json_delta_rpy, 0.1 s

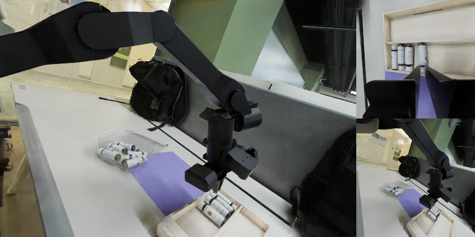R 537 -183 99, 30 -21 -93, -95 -5 -30, 8. Camera 131 -315 329, 76 61 -24, 65 -68 34

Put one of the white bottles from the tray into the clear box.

{"arm": {"position": {"x": 1.0, "y": -1.0, "z": -5.2}, "rotation": {"roll": 0.0, "pitch": 0.0, "yaw": 0.2}, "grip": 0.45}}
